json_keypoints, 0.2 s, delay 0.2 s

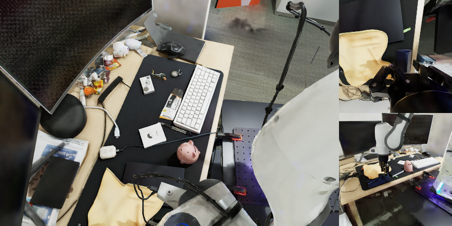R 379 242 71, 1 0 -100, -97 24 -1, 65. Camera 396 226 839, 3 -46 -89, -100 -6 0
{"arm": {"points": [378.2, 241.4, 190.7, 420.3, 231.5, 71.1, 338.2, 252.3, 70.4]}}

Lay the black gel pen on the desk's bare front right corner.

{"arm": {"points": [375.2, 188.8, 247.8, 392.4, 180.7, 127.8, 358.2, 196.5, 127.7]}}
